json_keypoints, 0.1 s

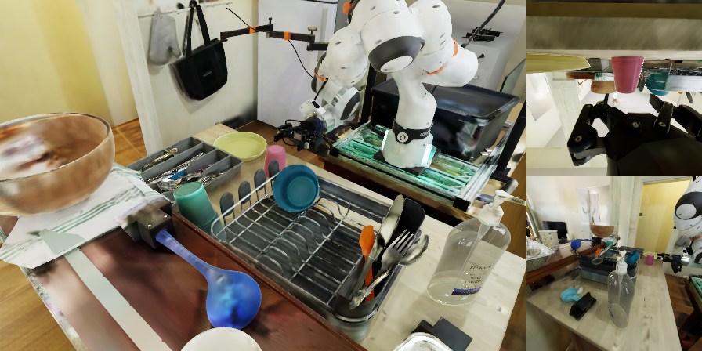R 365 -242 82, 100 3 0, -3 100 0, 89. Camera 1093 339 611, -60 -56 -57, -68 73 0
{"arm": {"points": [245.0, -245.1, 82.4, 366.4, -296.1, 81.8, 363.4, -187.5, 82.2]}}

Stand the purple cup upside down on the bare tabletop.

{"done": true}
